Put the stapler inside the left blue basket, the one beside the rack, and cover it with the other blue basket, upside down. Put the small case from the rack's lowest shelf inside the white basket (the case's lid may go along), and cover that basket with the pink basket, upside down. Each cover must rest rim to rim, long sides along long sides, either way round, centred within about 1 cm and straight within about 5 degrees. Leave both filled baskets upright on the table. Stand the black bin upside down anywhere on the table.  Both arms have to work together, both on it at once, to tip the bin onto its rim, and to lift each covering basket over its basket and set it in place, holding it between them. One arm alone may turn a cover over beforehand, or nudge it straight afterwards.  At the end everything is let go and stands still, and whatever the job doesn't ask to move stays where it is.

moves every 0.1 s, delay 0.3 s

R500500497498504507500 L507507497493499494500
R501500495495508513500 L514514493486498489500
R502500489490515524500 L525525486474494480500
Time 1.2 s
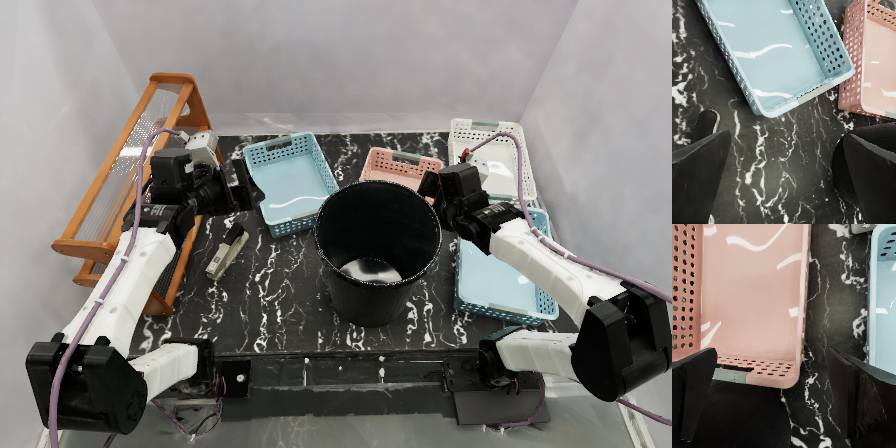C555 R556681382501564577593527476090 L451661380532551580592464486090

R502498484486521532500 L534531479465492474500
R501496478482525537500 L541530473459488470500
R499492474481528540500 L542527469455485469500
R497492468478529540500 L542521468454482470500
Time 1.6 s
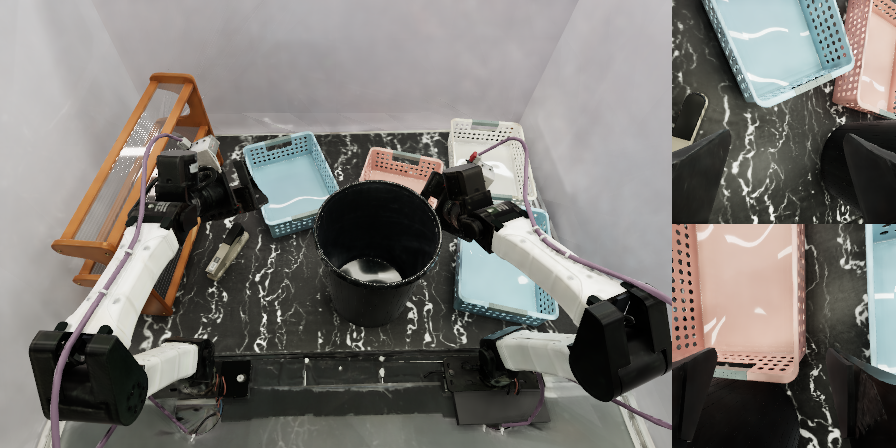C555 R557683380500570572587535465090 L453667378534559573589454497090

R496496463474529539500 L541515469453480471500
R493499457470528538500 L540510470452477474500
R491501453468527537500 L539506471451476476500
R486500450466526536500 L539502473450475479500
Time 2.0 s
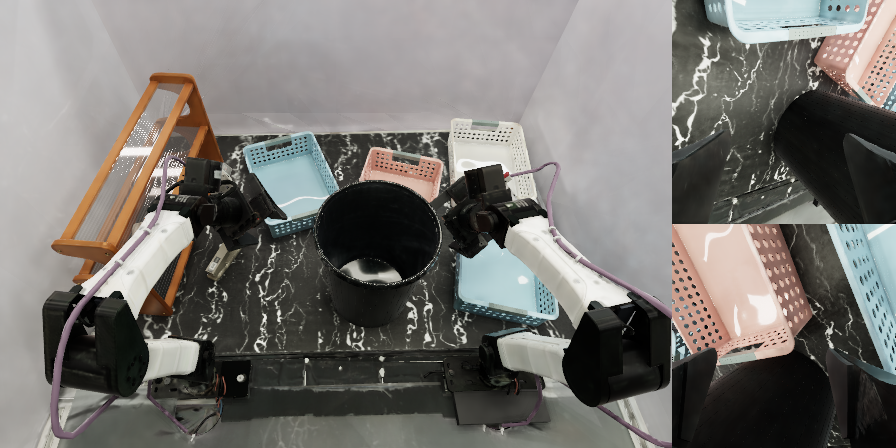C555 R560684373493582556558549435090 L464679370543576549571438533090

R483499448465526536500 L538501475449474481500
R478500448464525535500 L537499477448473484500
R476502448463524534500 L536498479449473486500
R474503456468519528500 L533498483456478489500
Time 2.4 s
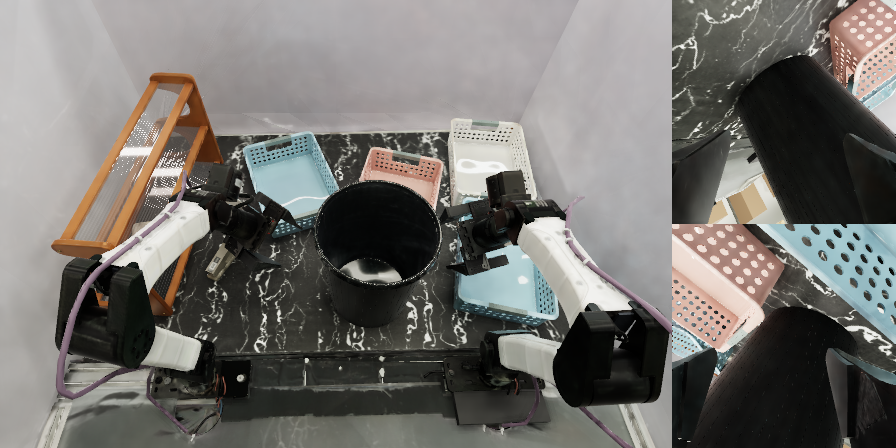C555 R561686362478591534521539410090 L474685362551583522547451573090

R475503465473515523500 L531498487464482491500
R480499478483510516500 L522494492477488494500
R487497486489506510500 L515491496486493495500
R491496491493503507500 L509488499493496496500
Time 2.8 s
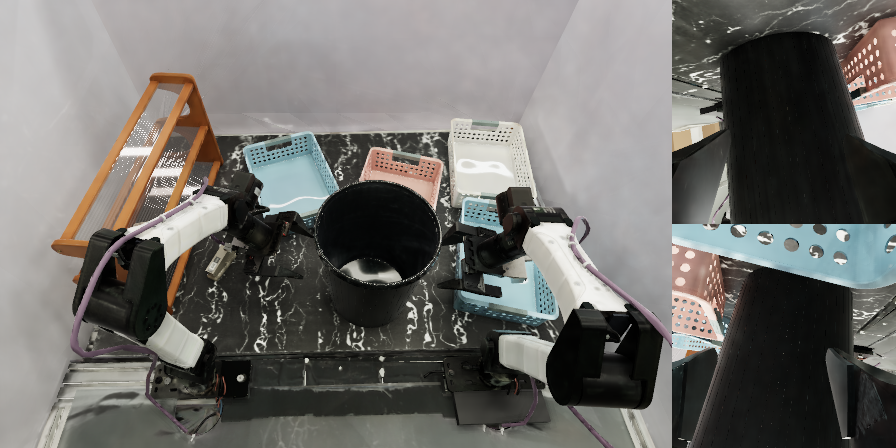C555 R556688350458590513492511401090 L483689357558582498523486596090

R493496492495501505500 L507489499495498496500
R494497492495501504500 L506489499496499496500
R494497491495501503500 L506489499497500496500
R495498492496500503500 L505491499498501497500
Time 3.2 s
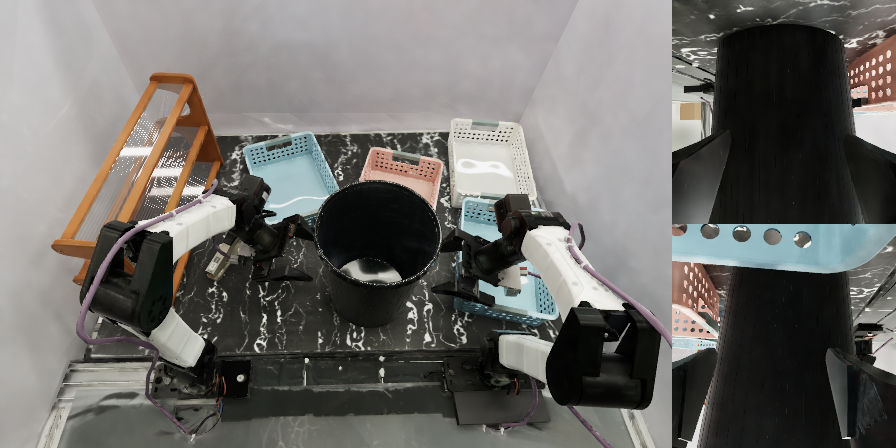C555 R554688348452587509485503401090 L486690355560580492515498599090

R496498494497500502500 L503495497
R498499497 L502499497
L501501497
hold
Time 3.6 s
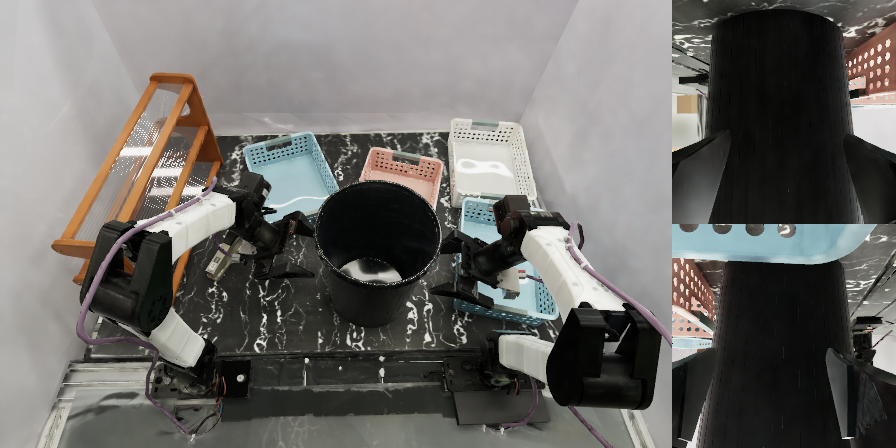C555 R553687347450586507484499401090 L488688356562578492514499599090

hold
hold
hold
R496502500 L509502498
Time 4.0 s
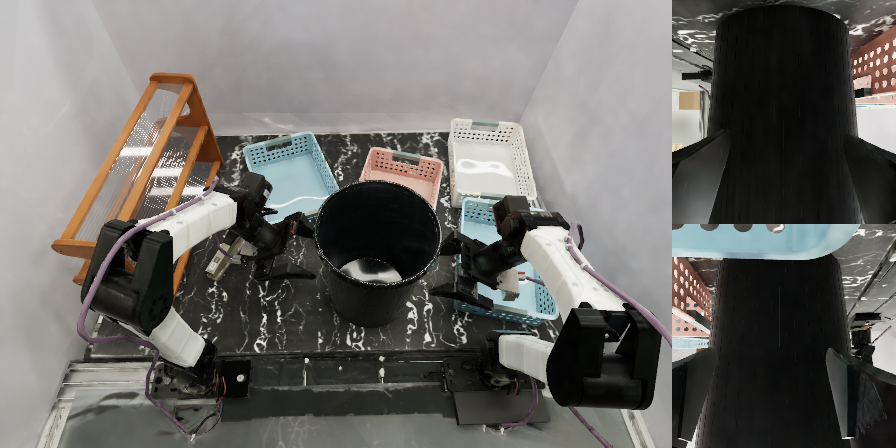C555 R552687346449586506484497401090 L488687355563577490515501599090

R490503500 L518503495
R483502502502499501500 L527502494
R479499506503500502500 L529501496501499498500
R478491512505500507500 L527494498502500494500
R477483515507499512500 L525487498502503490500
R474476514509496517500 L527481494503507485500
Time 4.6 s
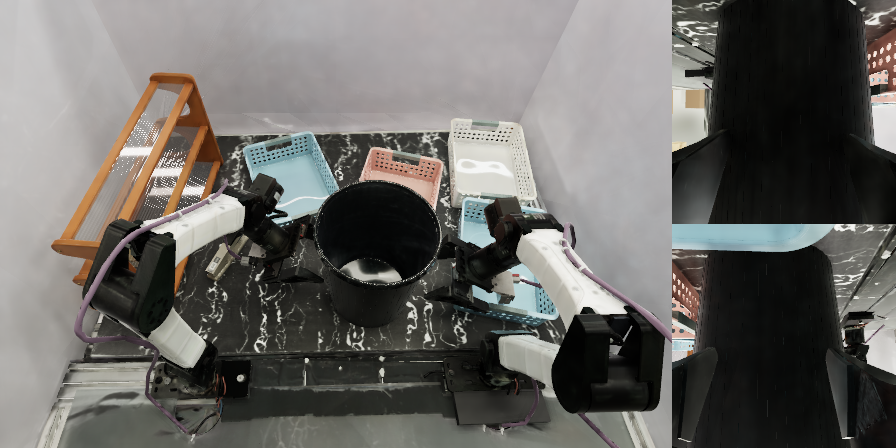C555 R549688344448586503487495401090 L494687352563577488518501598090

R469470513511492521500 L532475491504509481500
R468456511513491521500 L532460491505510480500
R467443509514489522500 L532445490505511479500
R466420504520488521500 L529423485511511478500
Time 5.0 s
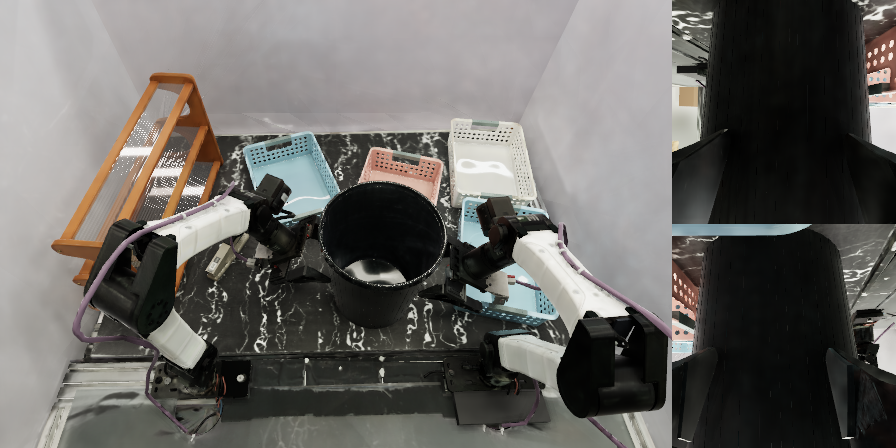C555 R547688345449586504482494402090 L497687353563577489515503599090

R464399500526487521500 L527402480517510476500
R462398496541484521500 L522402476531510472500
R460408492551481521500 L517412472541510469500
R461428489556478523500 L514434472547513467500
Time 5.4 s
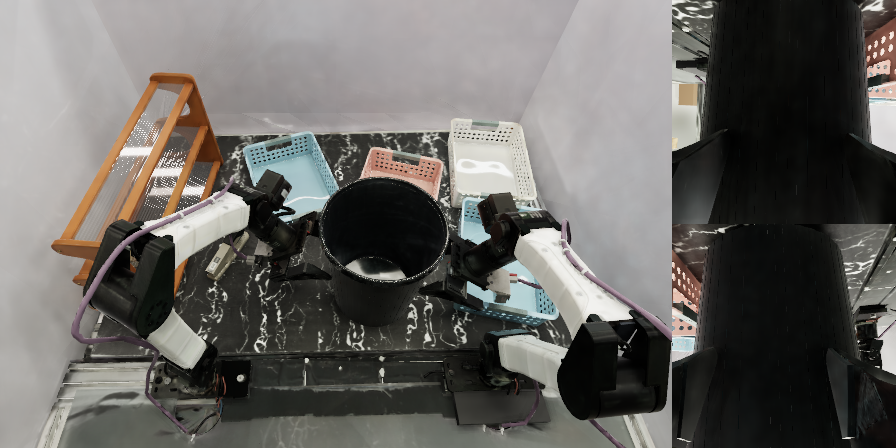C555 R547683345450586506481496402091 L497682353564577490515501599090

R464441491559475522500 L511454477550514467500
R467452495561471522500 L510467487553516469500
R470454497564467521500 L506470493555518469500
R472453499566463520500 L503468496558521470500
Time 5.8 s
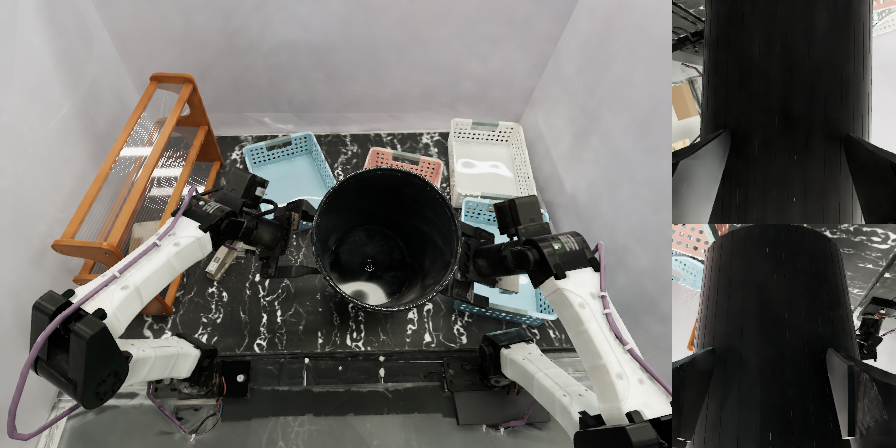C555 R545667341446577535484531406091 L495663346574566514512466593090

R473450497568459518500 L501466497560522471500
R475449496567459514500 L500464498560522474500
R477451492565460511500 L500464497559522477500
R479452490561462507500 L500464495556522481500
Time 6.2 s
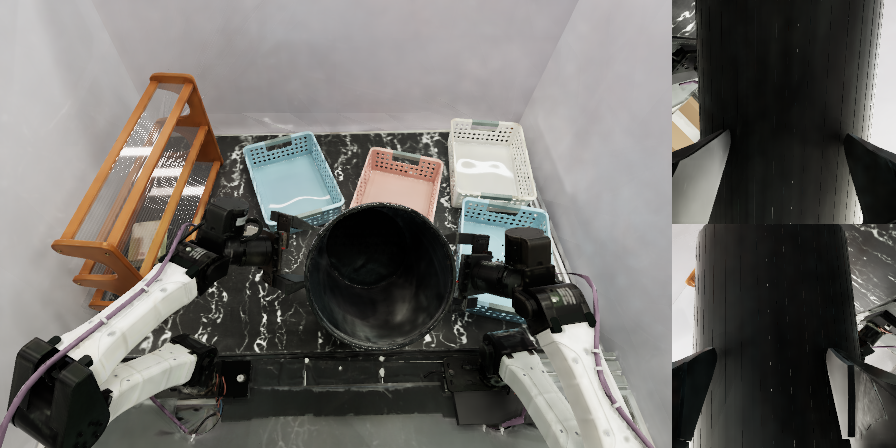C555 R542668342434552554489565424091 L493664345586543528510433573090

R481457487558463504500 L500466493553521484500
R481461485556464502500 L500468490552520487500
R482465483555465500500 L500470486551520489500
R481467481557465497500 L499473487554519492500
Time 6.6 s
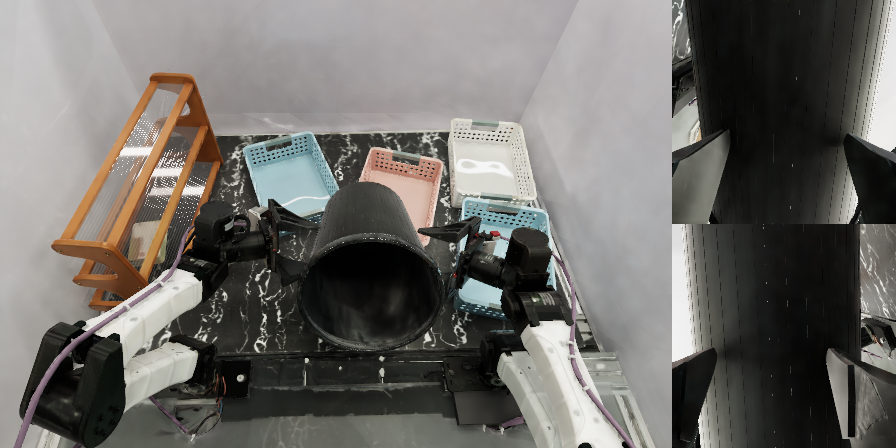C555 R539663347420523555495589455091 L491662349594519529505409542090

R481469480559465494500 L499475489556518493500
R479471478564466491500 L498476492561515496500
R478470479569468489500 L497474498566511497500
R479471478571471487500 L497471503568506497500
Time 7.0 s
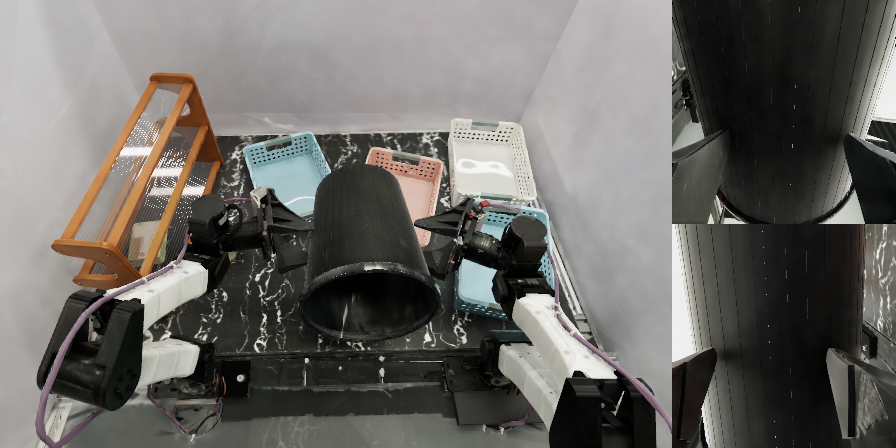C555 R537659351410506544499599486091 L490659348599504516503401510090

R481478480569475486500 L498473506566503497500
R483489481563480487500 L499478504561501498500
R485496486556484489500 L499481503556499499500
R486500492549488492500 L499485501551500499500
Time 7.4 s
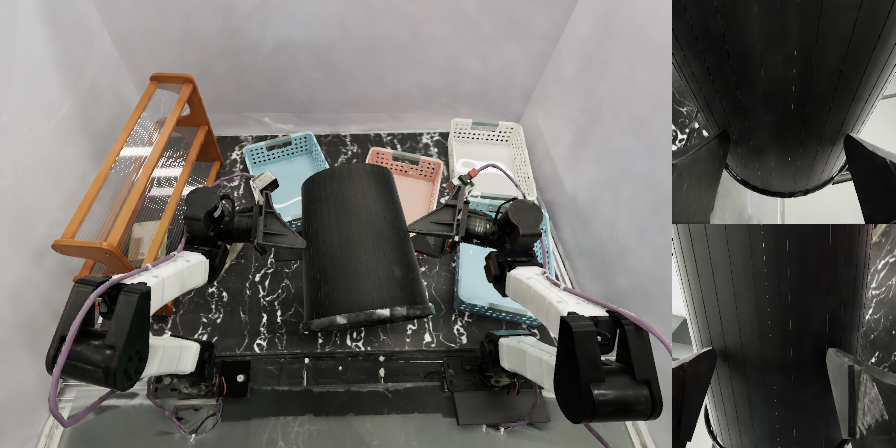C555 R533653349403498522505595532091 L487657345600501499500407464090

R486501496543490493500 L499488499549501500500
R487502498539492495500 L499492496545503500500
R487500498537492496500 L499494493543505500500
R487499498538492497500 L499495490543506499500
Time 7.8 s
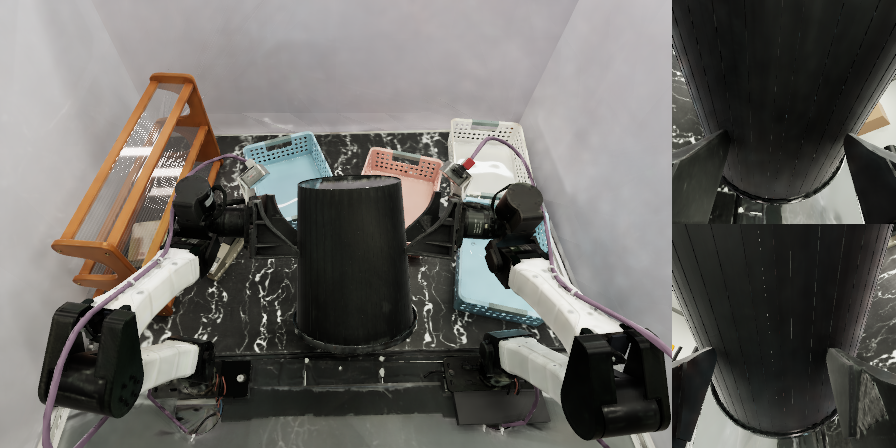C555 R530652344400501505505566575092 L484654345600502498500431428090

R486496498540492497500 L499497488543508498500
R484501500546491499500 L498506487546508497500
R483506501552491501500 L496513487549508496500
R484513503544491502500 L498521489539508496500
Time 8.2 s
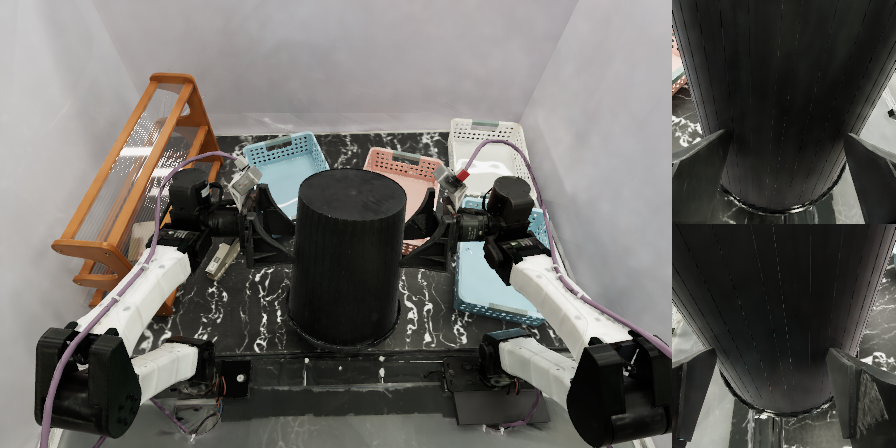C555 R528656343400505500502544590091 L483653345600505500502458409090

R487520503533491503500 L500529490527508496500
R490518502523492503500 L503530491515508497500
R491511503518493503500 L504526493509507497500
R492503503518494504500 L504519493509507497500
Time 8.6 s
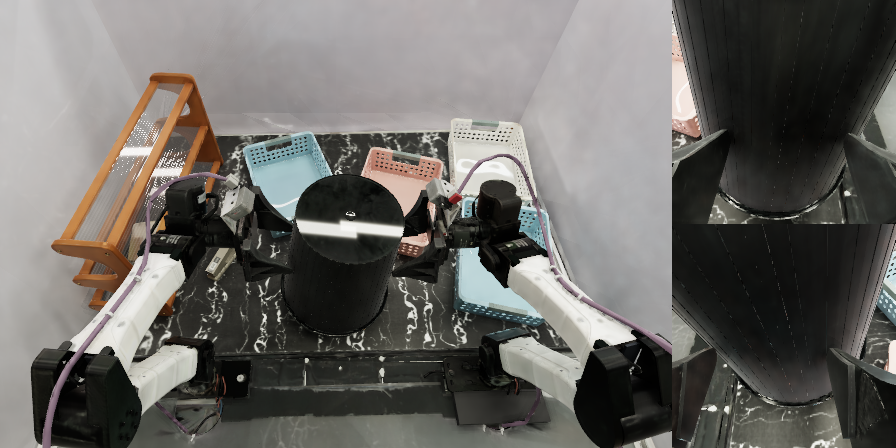C555 R526663344400509499500515599091 L481658344600507502503492400090

R492500503518494505500 L504517494508506497500
R492500503517493505500 L504515494507506497500
R492500502516493504500 L504516493507506497500
R500500500500500500500 L500500500500500500500
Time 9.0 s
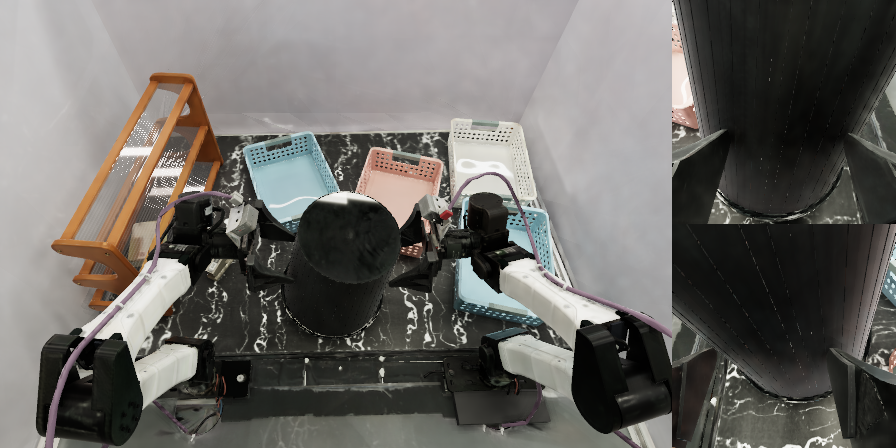C555 R526672344401511498500514599091 L480667345600508502502495400090

R500500500500500500500 L500500500500500500500
R500495499 L501491499
R499494501 L501489499
R499494501 L500491500503500500500
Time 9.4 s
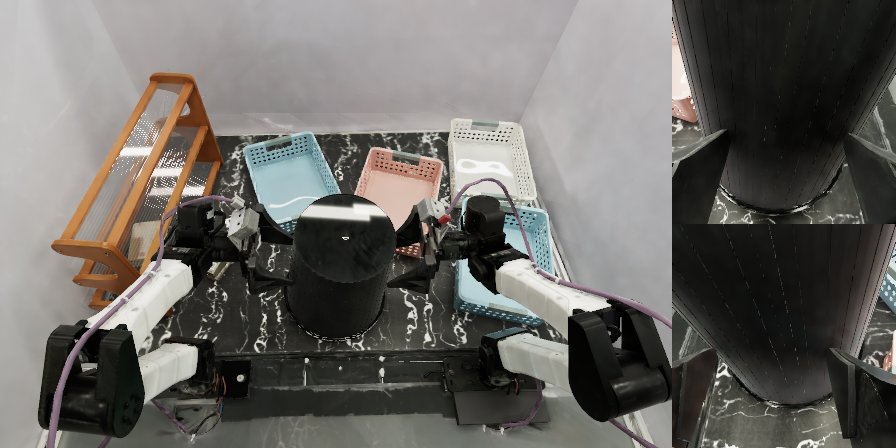C555 R525675345401511498499511599091 L480671345600509503503493400090

R499493502 L500495500
R499493502 L500497500
R499493502 L500498501
R499493503503500501500 L500497501
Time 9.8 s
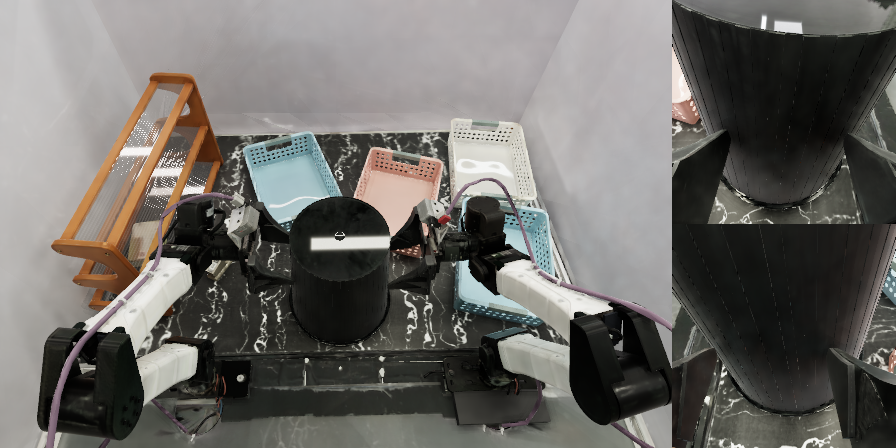C555 R525675344401511498499513599091 L480669345600509502503492400090

R499494503503500501500 L500497501
R499494503503500501500 L500498501
R499494503503500501500
R499494503503500501500
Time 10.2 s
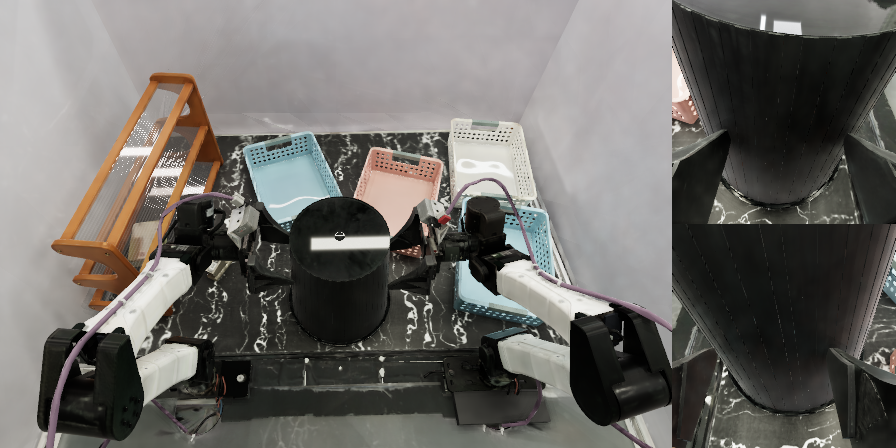C555 R525675344401511498499513599091 L480669345600509502503492400090

R499494503504499501500
R499495503504500501500
R500497502
hold
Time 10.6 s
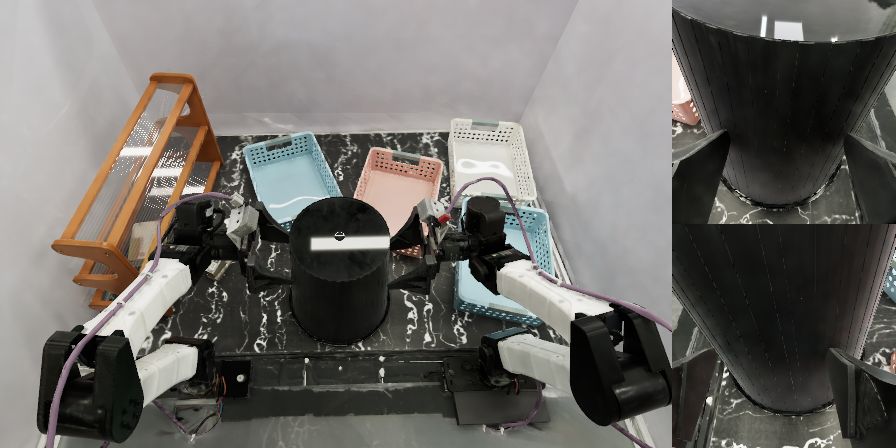C555 R525674344401511498499513599091 L480668344600509502503493400090

R500502500
R501503500
R501503500
R501503500
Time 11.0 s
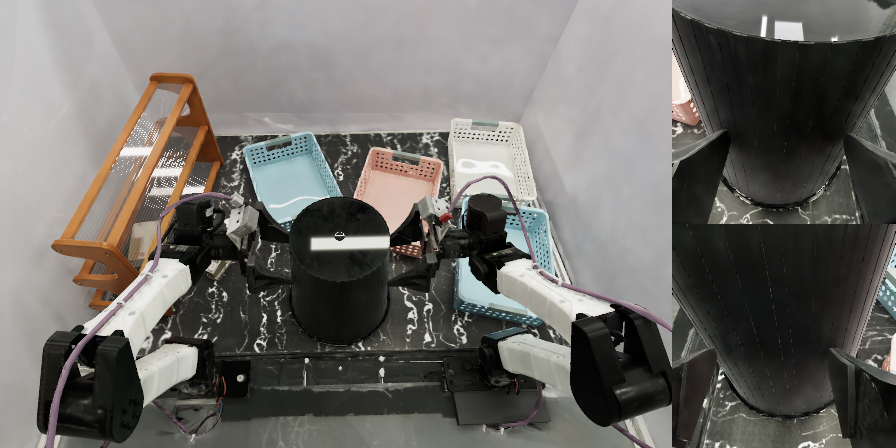C555 R525672345401510497498509600091 L480668344600509502503493400090

R501503500
R501503500
R501503500
R501503500
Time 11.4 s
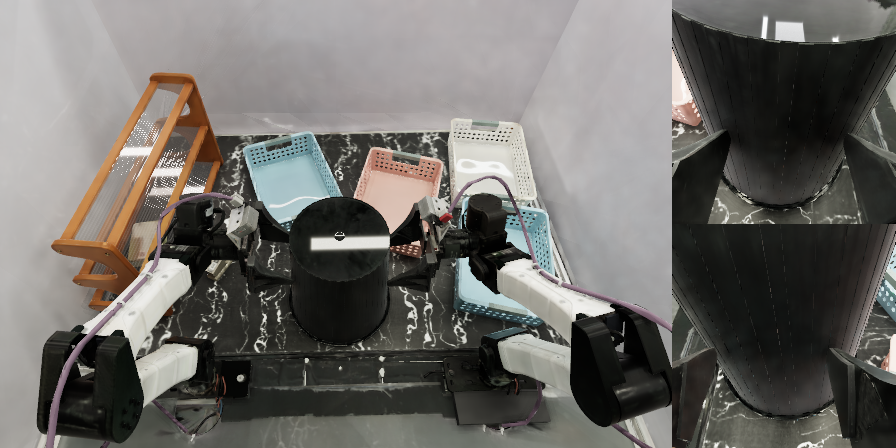C555 R525672345400510497498509600091 L480668345600508502503494400090

R500503500
R501503500
R503503500 L498501500
R505503500 L496501501500499499500
R515503499498501502500 L485501501499495497500
R525502498499502504500 L476502501499492494500
R530494504498506504482 L469501506500485497500
R528486507497508503482 L470501506500482501500
R524470521492514498465 L469504511500473510490
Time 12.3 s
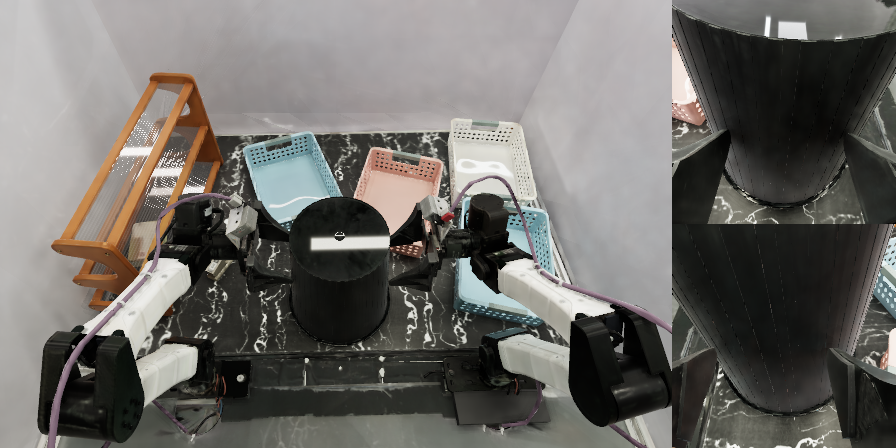C555 R527673346400509500501511599091 L478668346600508505506496400090

R523458534487520495477 L465512517499463518490
R517445547486523489465 L457523526496455525486
R511448552484525485480 L450533533491450528492
R502456554484524480480 L441546542480447524491
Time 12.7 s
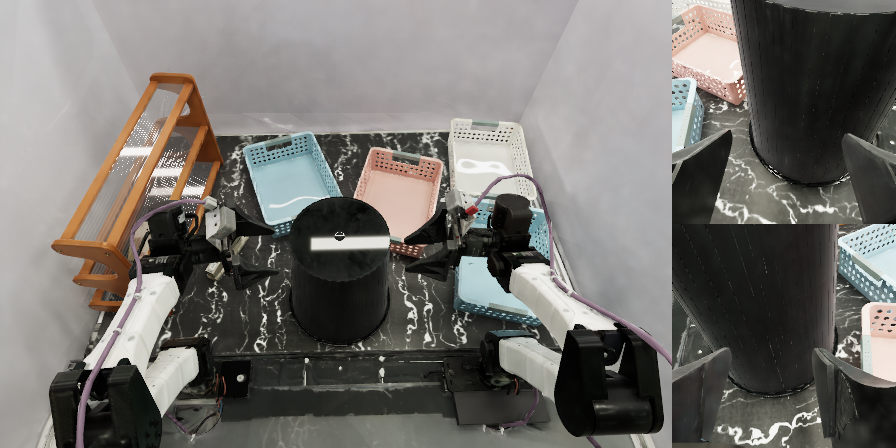C555 R536668351401508512513514598060 L469666350596510527527503404084

R495463555486522476493 L434555547472444520500
R489468554492520473495 L427554545469444513500
R486469555498519470500 L422550541470444509500
R486473553503518470500 L432538532479453505500
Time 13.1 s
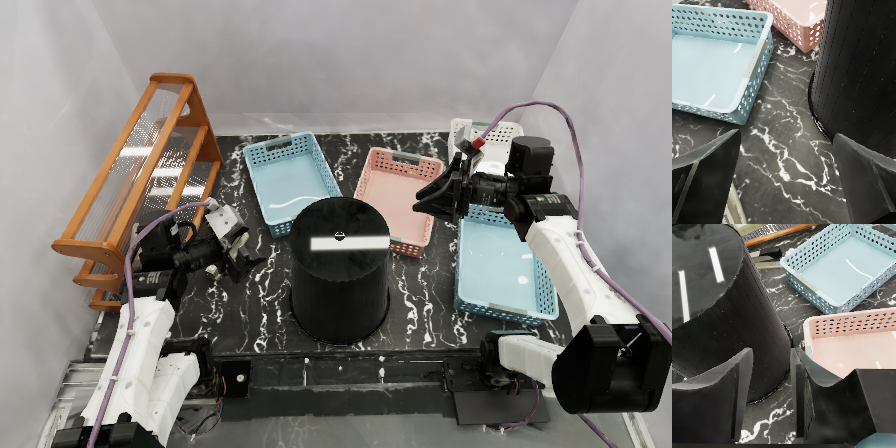C555 R538647368407521532535517592029 L457673358570533563563512423072

R488473551506517470500 L443526526488462504500
R496481540507516475500 L464510517496475502500
R503486530506514479500 L479498513502485501500
R509496515504511486500 L488493510504491500500
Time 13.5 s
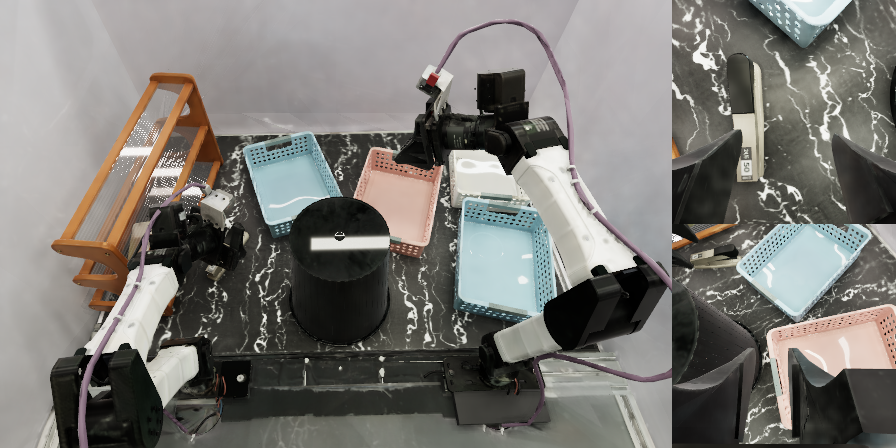C555 R529633385420542543550506587027 L438692367533563571591499458071

R509498508503507491500 L492493508504494500500
R506499504502504494500 L493494507503495499500
R503497503502502497500 L494494506503496499500
R501494503503501498500 L495495505503496499500
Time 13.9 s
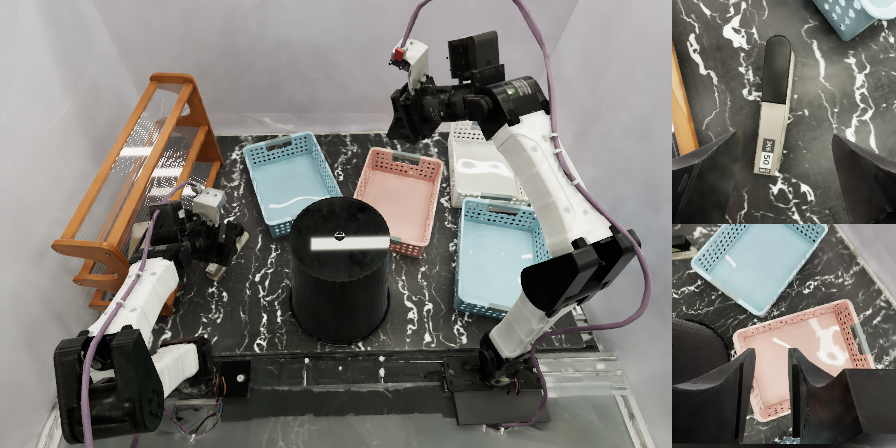C555 R528629394434552553558492581027 L433694370522566572596500470071

R499493503504500499500 L497496504502498499500
R498493503503500499500 L499497502
R498495502
R499497502
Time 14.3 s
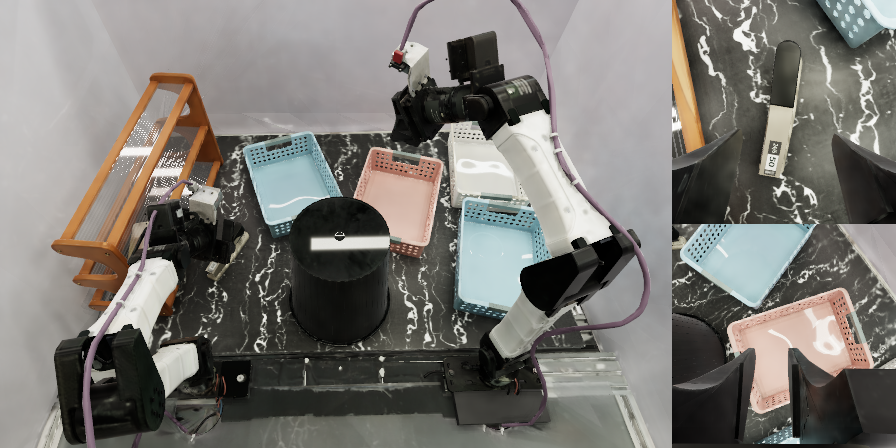C555 R529630394437555555560490579027 L431693371520564574597500474071

hold
hold
hold
hold
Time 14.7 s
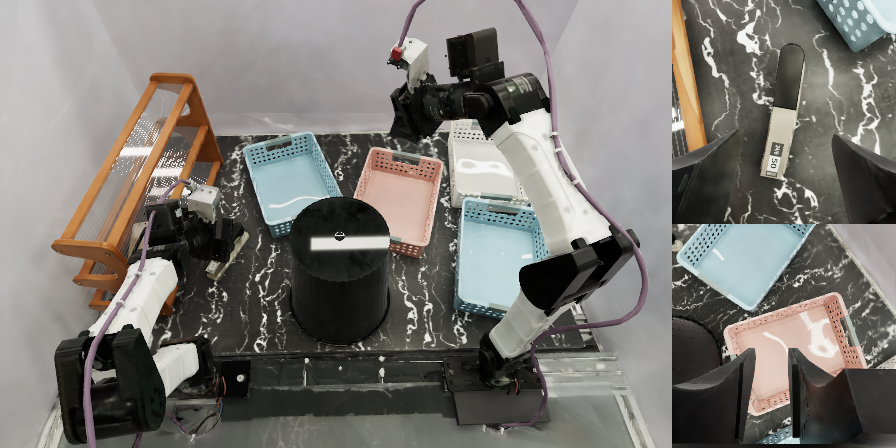C555 R529628395437554556560488579027 L431693371519564575597500475071

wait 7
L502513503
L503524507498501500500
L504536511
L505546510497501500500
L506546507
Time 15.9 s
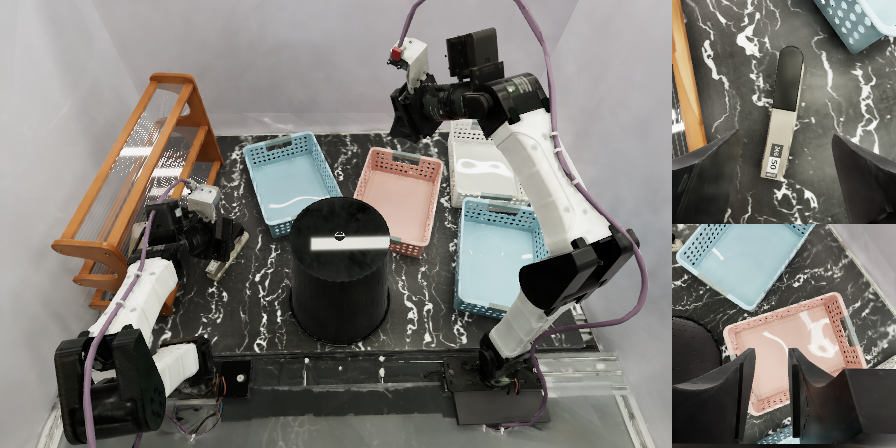C555 R529628395437554556560488579027 L431693372520563575597500475071

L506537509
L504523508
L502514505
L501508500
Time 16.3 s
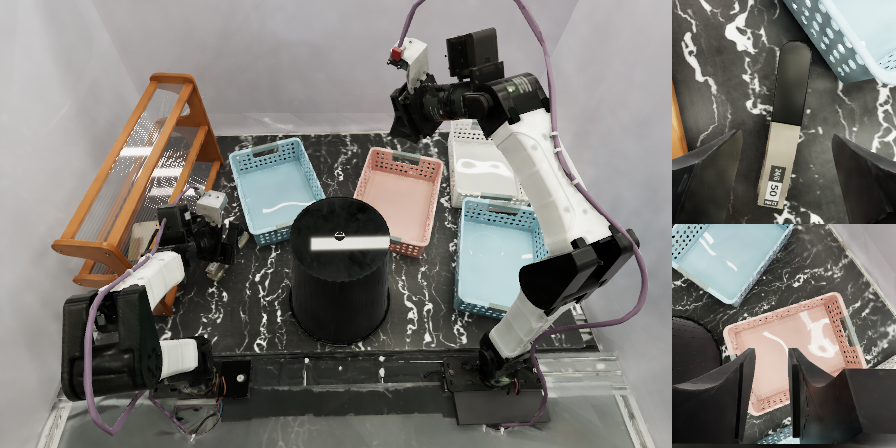C555 R529628395437554556560488579027 L431704375521566572596498473071

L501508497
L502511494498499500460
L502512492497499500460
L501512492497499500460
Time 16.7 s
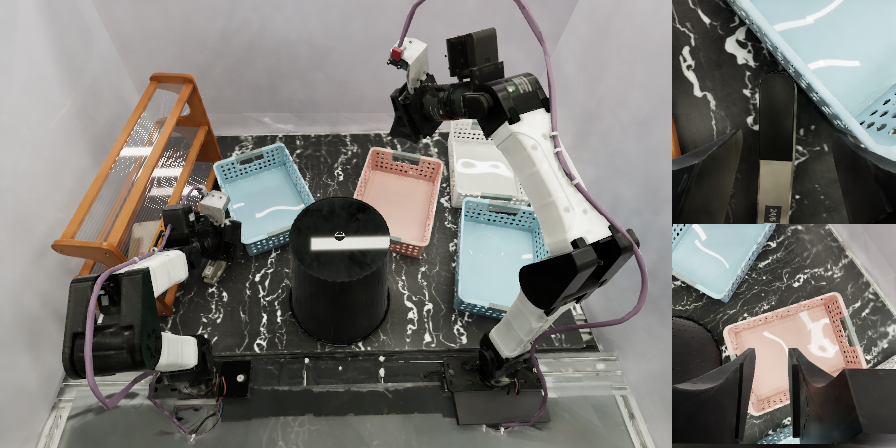C555 R529628395437554556560488579027 L432706378522563574596499473071

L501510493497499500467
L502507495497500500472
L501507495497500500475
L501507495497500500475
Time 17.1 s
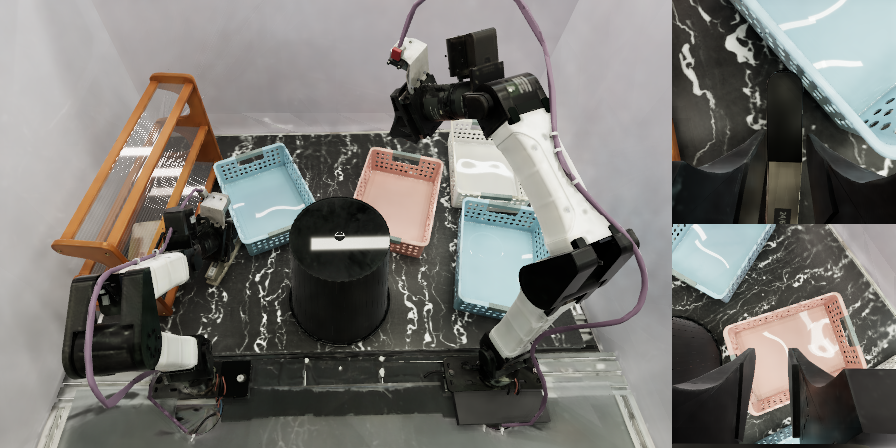C555 R529628395437554556560488579027 L432707378521563575596500474027

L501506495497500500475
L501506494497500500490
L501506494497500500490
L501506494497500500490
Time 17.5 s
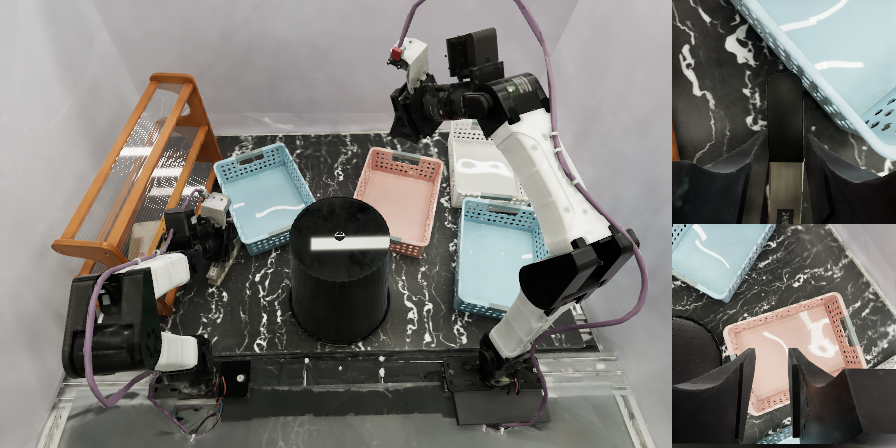C555 R529628395437554556560488579027 L432707378520563575597500474026

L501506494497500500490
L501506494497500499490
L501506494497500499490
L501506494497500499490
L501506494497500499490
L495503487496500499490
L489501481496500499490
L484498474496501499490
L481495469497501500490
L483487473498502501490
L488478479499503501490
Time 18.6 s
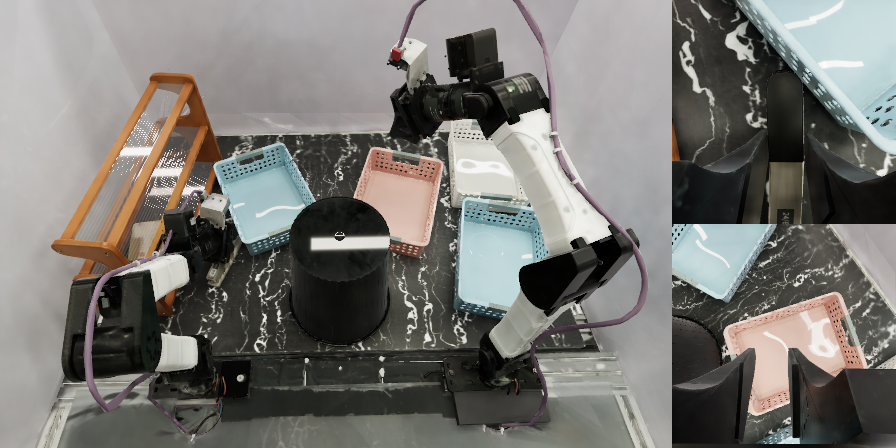C555 R529628395437554556560488579027 L431707376520563575597499475026

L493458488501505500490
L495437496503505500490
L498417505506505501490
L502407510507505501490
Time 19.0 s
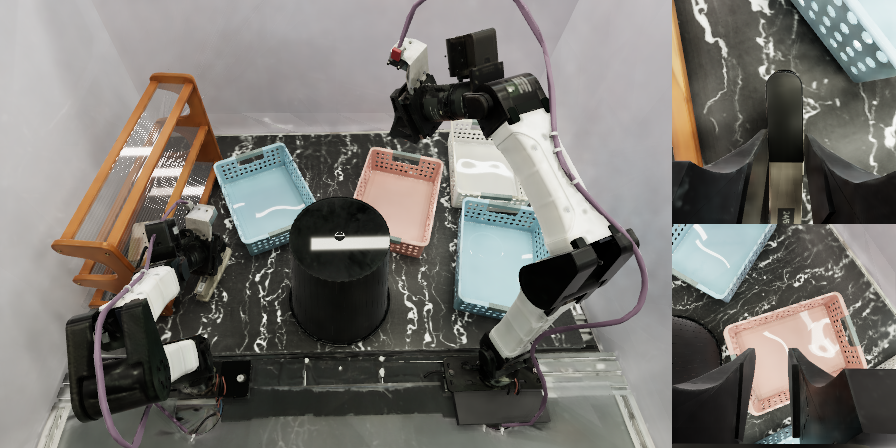C555 R529628395437554556560488579027 L426707367518567572597497478026

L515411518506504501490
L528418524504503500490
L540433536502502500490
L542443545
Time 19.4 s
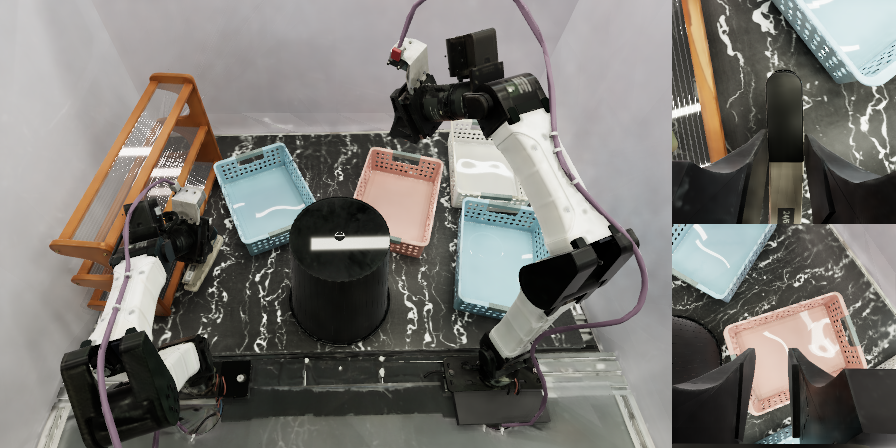C555 R529628395437554556560488579027 L425687367519567572597498477026

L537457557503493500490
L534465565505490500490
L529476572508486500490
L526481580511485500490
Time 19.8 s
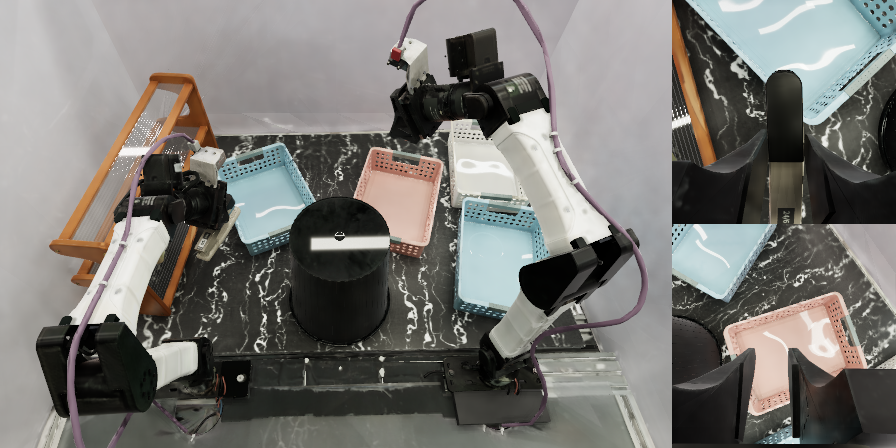C555 R529628395437554556560488579027 L439672378525569568595497469025

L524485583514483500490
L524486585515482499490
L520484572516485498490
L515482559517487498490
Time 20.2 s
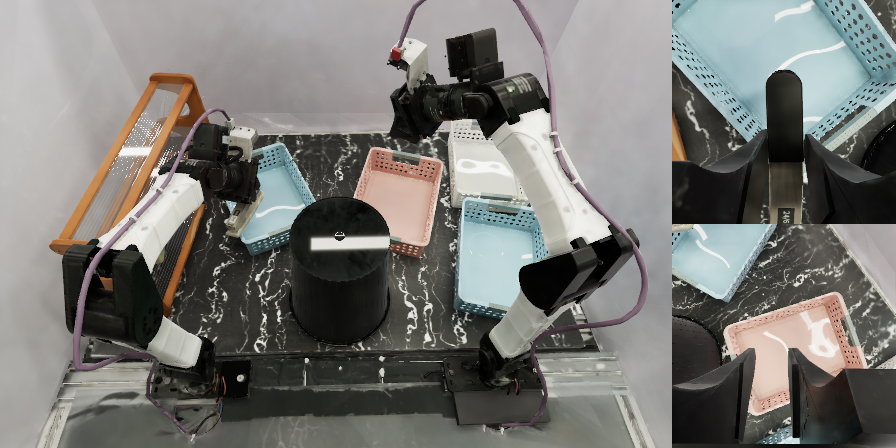C555 R529628395437554556560488579027 L450677395518575564597497475025

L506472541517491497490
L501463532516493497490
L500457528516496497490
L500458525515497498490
